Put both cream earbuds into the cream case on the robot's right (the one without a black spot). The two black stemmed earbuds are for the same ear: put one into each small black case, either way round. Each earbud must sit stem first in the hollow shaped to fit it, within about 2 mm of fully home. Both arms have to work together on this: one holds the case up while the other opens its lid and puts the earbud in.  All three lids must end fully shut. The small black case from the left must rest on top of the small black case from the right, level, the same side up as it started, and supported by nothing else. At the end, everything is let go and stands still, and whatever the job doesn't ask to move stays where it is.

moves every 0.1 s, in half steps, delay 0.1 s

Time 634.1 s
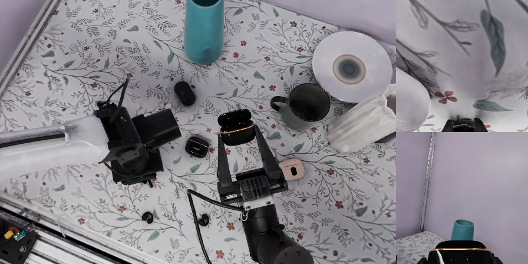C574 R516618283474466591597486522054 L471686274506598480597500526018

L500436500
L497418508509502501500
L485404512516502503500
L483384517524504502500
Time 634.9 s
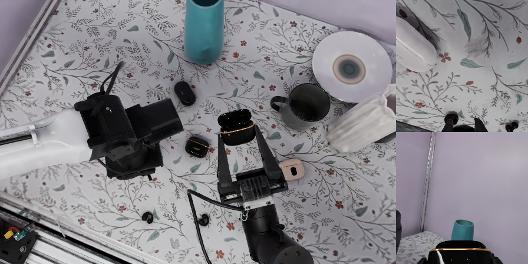C574 R516618283474466591597486522054 L472668276505599490597497523018

L470396539543502505500
L464390541545502506500
L466394541545502506500
L467390542547502506500
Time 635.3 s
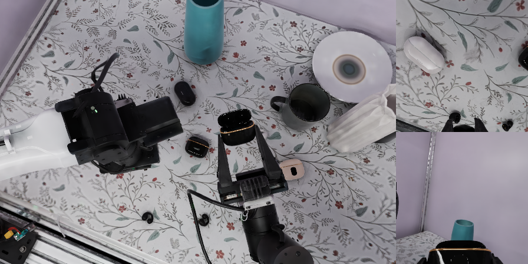C574 R516618283474466591597486522054 L471655281502600509598496519018

L463390544548502508500
L463394544545502506500
L462388546549502505500
L460384547550502507500
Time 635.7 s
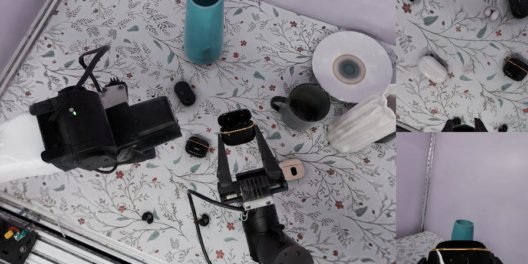C574 R516618283474466591597486522054 L470646285500597524599496516018

L461390545547502506500
R472500504506504498500 L463390544547504506500
R442500511509508496500 L459396543547504506500
R414498516515512494500 L461390543548504508500
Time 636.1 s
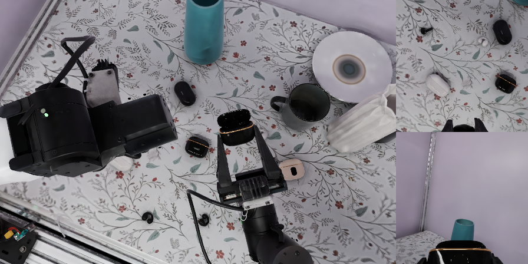C574 R515620284474467591597485522054 L469634290499591541599495514018

R430480512516512496500 L464406535540504504500
R439468508520516497500 L464402535540502504500
R446462510520520497500 L462406536541502506500
R429464516524520495500 L464396539544504505500
